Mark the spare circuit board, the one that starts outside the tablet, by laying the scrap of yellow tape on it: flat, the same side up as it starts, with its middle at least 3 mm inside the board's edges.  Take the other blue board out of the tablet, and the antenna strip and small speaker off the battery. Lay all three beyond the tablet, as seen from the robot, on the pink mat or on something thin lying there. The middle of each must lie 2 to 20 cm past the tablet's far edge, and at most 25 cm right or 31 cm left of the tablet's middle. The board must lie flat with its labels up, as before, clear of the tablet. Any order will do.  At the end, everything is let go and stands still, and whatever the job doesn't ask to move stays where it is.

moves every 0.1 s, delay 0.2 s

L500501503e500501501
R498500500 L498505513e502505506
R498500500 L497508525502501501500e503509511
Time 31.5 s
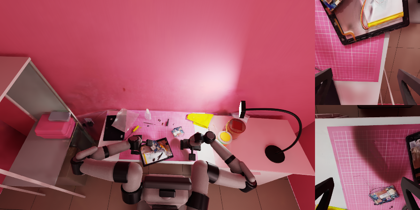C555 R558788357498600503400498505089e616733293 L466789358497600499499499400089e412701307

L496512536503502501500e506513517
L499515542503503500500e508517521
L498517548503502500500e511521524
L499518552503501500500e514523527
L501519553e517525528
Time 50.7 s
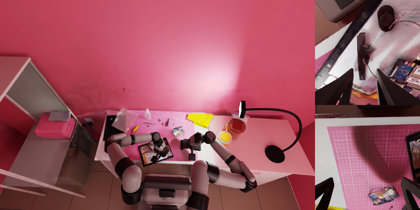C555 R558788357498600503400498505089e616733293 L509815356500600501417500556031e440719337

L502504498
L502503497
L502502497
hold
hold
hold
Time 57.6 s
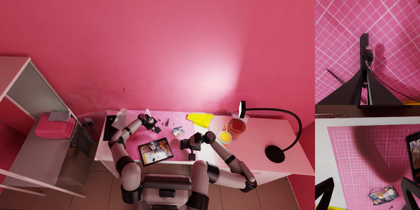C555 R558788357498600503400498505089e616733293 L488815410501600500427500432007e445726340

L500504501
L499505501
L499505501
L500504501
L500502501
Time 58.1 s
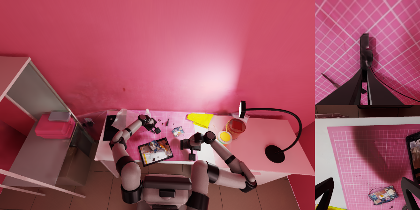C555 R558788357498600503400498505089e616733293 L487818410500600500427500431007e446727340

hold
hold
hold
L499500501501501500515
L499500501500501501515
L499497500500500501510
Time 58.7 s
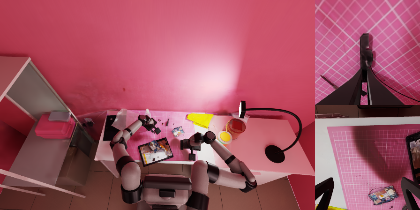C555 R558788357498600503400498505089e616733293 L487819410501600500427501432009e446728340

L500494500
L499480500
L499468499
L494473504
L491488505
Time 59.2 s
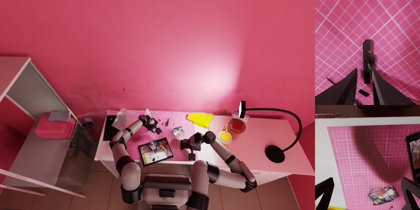C555 R558788357498600503400498505089e616733293 L490815409502600499426501433020e446727340

L495499500
L496501498
L496501498
L496501498
L497501498
L498500499
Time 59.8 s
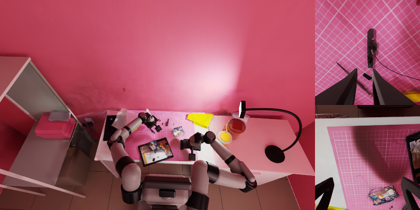C555 R558788357498600503400498505089e616733293 L489809411501600501426502433020e444723340

hold
hold
hold
L501499498501503500500e499499499
L505498492503511502500e495495498
L511497483506522504500e491491495
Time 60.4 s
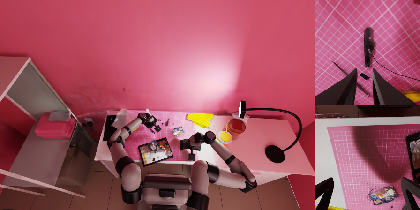C555 R558788357498600503400498505089e616733293 L488810410500600501426501432020e443723339

L518495472507531504500e488487493
L520495459506537504500e485482491
L516499443503540503500e483480488
L512501428500540502500e482479485
L507500421497538501500e482479484
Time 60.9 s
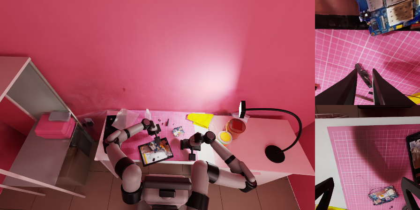C555 R558788357498600503400498505089e616733293 L495811393496600509403498475020e438718336

L504498420495534499500e484481484
L501495428494528498500e487482486
L498494442495521498500e490486488
L498494467497512499500e494491492
L499496489499504499500e498495497
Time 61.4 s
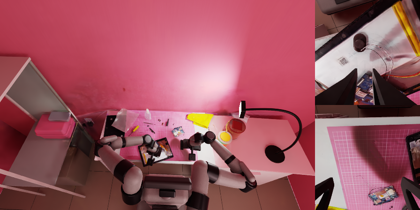C555 R558788357498600503400498505089e616733293 L496812352499600502406499534020e430710330

L501497501
L501498503
hold
hold
hold
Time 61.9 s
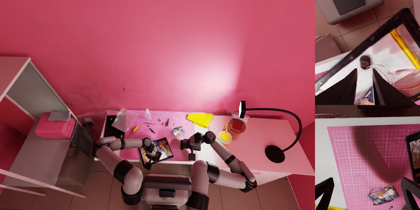C555 R558788357498600503400498505089e616733293 L495811346500600500409500540020e429708328

hold
L500504500500501500517
L500509500500501500517
L502510498500500500509
L501509497
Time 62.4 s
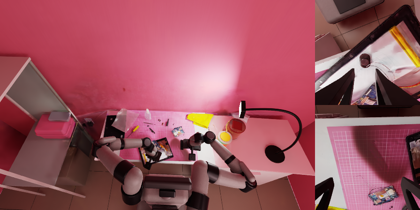C555 R558788357498600503400498505089e616733293 L495811347501600501409500541032e429708328

L503508497
L502508499
L502508499
L503506498
L503505498
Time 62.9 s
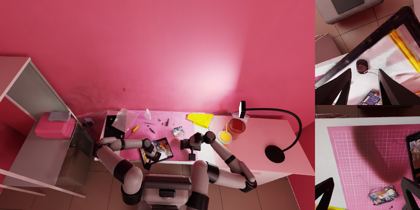C555 R558788357498600503400498505089e616733293 L494814347500600501409499541037e429710328

L503504498
L502504498
L502504499
L503504498
L503503498
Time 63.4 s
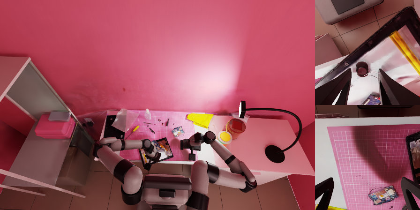C555 R558788357498600503400498505089e616733293 L494816346500600501409500541037e429711329

L503502498
L503502499
L503502499
L502501499
hold
hold
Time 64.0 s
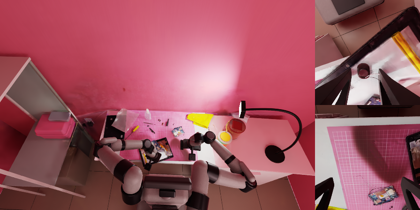C555 R558788357498600503400498505089e616733293 L495816346500600501409500541037e429711329

L500501499
L500502500
L500502500
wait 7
L500502500500500500495
L500502500500500500495
L500502500500500500490
L500502500500500500490
L499502499500500500490
L499502499500500500490
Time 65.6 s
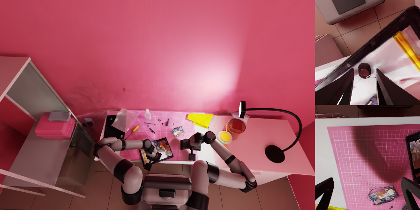C555 R558788357498600503400498505089e616733293 L495816346500600501409500541027e429712329

L499502499500500500490
L498502499499500500491
L498502498499500501492
L498502498499500501495
L498502499500500501495
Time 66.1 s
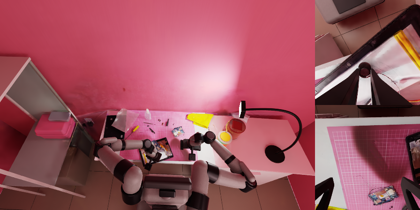C555 R558788357498600503400498505089e616733293 L496816346501600501409500541015e429711329

L499498498500500500505
L499494498
L498481499
L499469499
L496476503
L494491505
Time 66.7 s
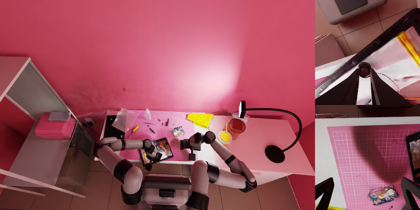C555 R558788357498600503400498505089e616733293 L497813345502600499409502541015e429710329

L495498502
L496498500
L496498500
L496499501
L497499500
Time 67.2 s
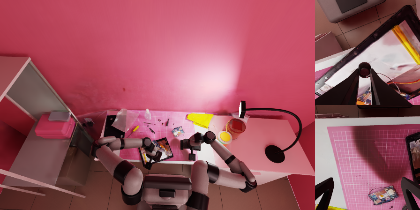C555 R558788357498600503400498505089e616733293 L496809346502600501409501541015e428706328

hold
hold
hold
L501500510501496500500e501502502
L500502535503485500500e503506505
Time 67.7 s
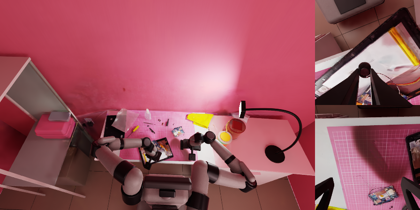C555 R558788357498600503400498505089e616733293 L495809346501600500409500541015e428707328

L497505567506470499500e506513509
L486508592507456500500e507519511
L478507595505448498500e509524512
L465508587502444497500e509525511
L454512569497444497500e509525510
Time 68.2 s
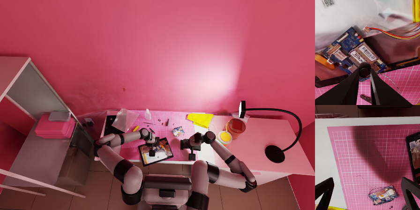C555 R558788357498600503400498505089e616733293 L492808377500600509400500492015e430711330

L454515547493449496500e509523508
L464516526492460496500e508519506
L480513510494476497500e505513504
L497509501497491498500e503507502
L504505499
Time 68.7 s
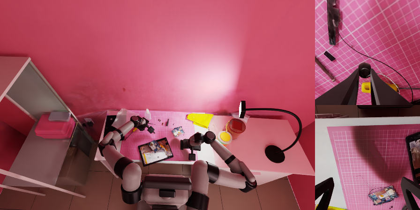C555 R558788357498600503400498505089e616733293 L471812408499600502443501418015e433720334

L506502500
L504501500
L503501500
L502501500
L502501500
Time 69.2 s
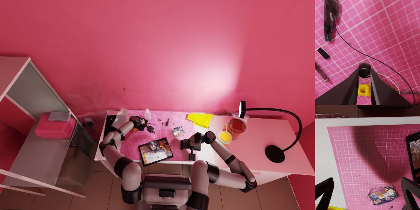C555 R558788357498600503400498505089e616733293 L470813407500600500446500416015e434721334

L502501500
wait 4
L500504500
L500508500
L500509500
L499507500
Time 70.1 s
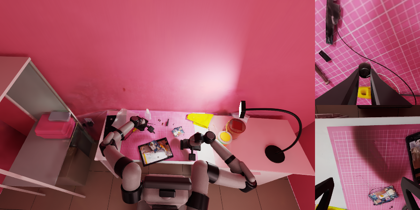C555 R558788357498600503400498505089e616733293 L471814407500600500446500416015e434722334

L499505502
L499505502
L499505501
L500506501
L499504501
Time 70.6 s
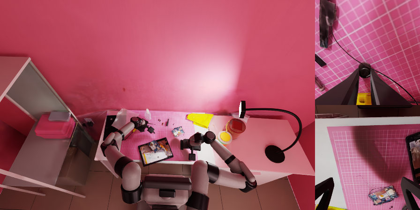C555 R558788357498600503400498505089e616733293 L471817407500600499447499415015e435724335

L500502501
hold
hold
hold
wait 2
L499500500501500500521
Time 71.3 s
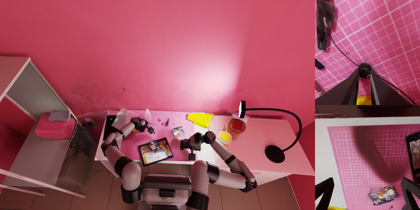C555 R558788357498600503400498505089e616733293 L471818407500600500447500415015e436725335

L499500500501500500521
L499497500500500500513
L499494500
L499481500
L500468500
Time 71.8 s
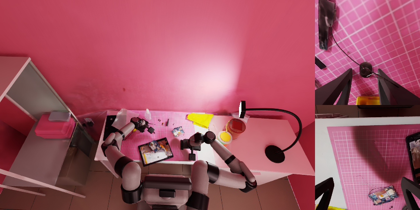C555 R558788357498600503400498505089e616733293 L471818407500600500447501415035e436724335

L497473502
L493488503
L496498499
L498501497
L497501497
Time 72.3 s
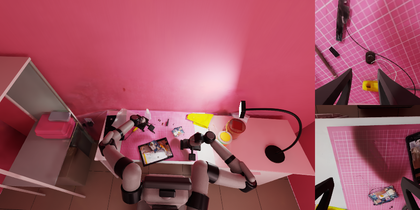C555 R558788357498600503400498505089e616733293 L472810409501600502446502416035e434720334

L497501497
L498500498
hold
hold
hold
hold
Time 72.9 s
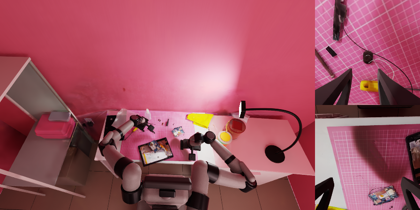C555 R558788357498600503400498505089e616733293 L472810408501600501446501416035e433720334

hold
L504500497500501501500e499499499
L515500488501505501500e498497498
L530499476501511501500e497494497
L541498465502515501500e496493496
L545494460503516501500e496491495
L543495452502516500500e496490495
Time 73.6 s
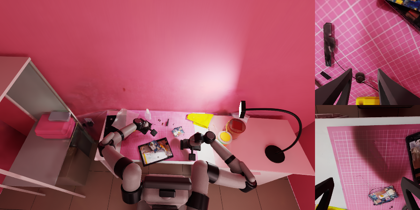C555 R558788357498600503400498505089e616733293 L480812398499600499438498421035e432719333

L536495451501513499500e495491494
L526494460501510498500e496492495
L515494478501506498500e497494497
L504496496502502499500e499496499
L499497505
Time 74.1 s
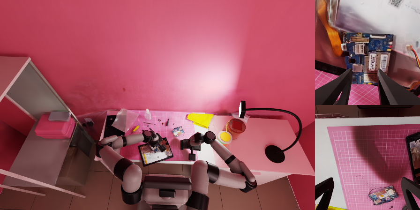C555 R558788357498600503400498505089e616733293 L498811372500600498421499438035e430716331

L499497506
L500498504
L501498504
L500499503
L500499502
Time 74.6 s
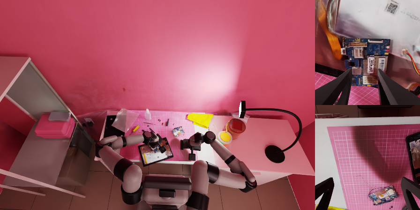C555 R558788357498600503400498505089e616733293 L498810371501600499421500439035e430715330

hold
hold
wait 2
L500506500500500500540
L499511500500500500540
L500513498500500500538
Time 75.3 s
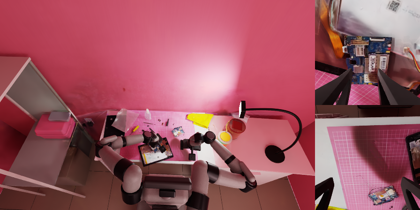C555 R558788357498600503400498505089e616733293 L498810372501600500421501439042e430715330

L499512497499500501519
L501510496499500500508
L503508498
L503508498
L503508498
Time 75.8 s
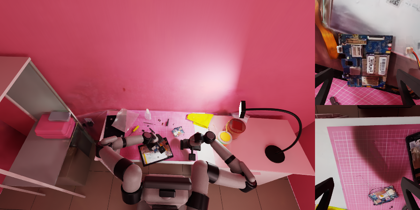C555 R558788357498600503400498505089e616733293 L496813372500600501421501438087e430716330

L504507498
L503507497
L503507497
L503506498
L503504498
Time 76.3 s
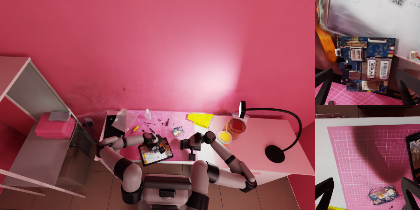C555 R558788357498600503400498505089e616733293 L496815372500600501421501438087e431717331

L503503498
L503502497
L503502498
L503502498
L503502498
L501501499
hold
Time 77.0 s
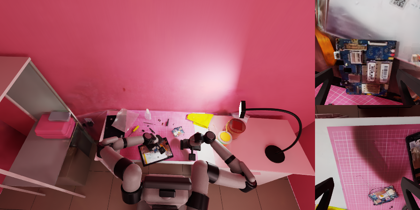C555 R558788357498600503400498505089e616733293 L497816372500600501421501438087e431718331

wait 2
L500501500499500500495
L500501500499500500495
L500500499500500500490
L501499499500501500490
L500499500500500500490
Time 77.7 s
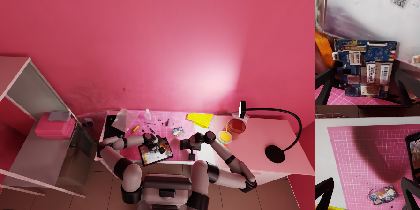C555 R558788357498600503400498505089e616733293 L497817372500600500421500438081e431719331

L500499500500500500490
L500499500500500500490
L500499501500500500490
L499500501500500500490
L500500500500500500495
